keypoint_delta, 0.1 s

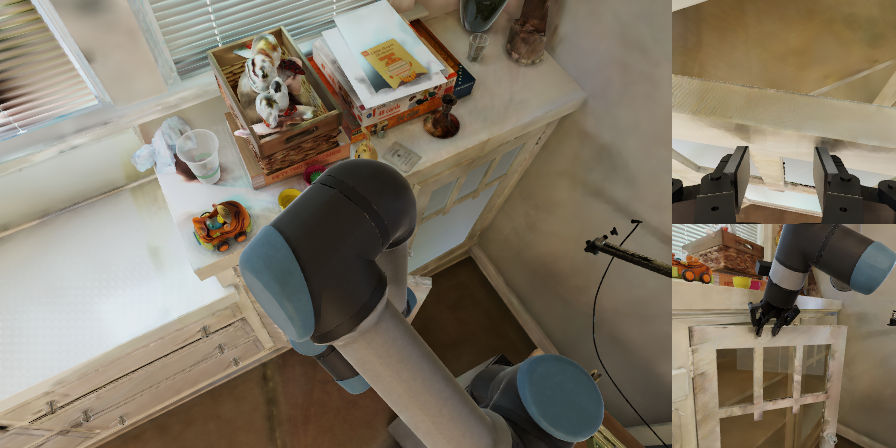R -50 983 351, -4 80 60, 100 1 5, 38. Camera 1256, 1 89 46, 100 -1 0

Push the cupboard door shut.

R518504545472499489478498511
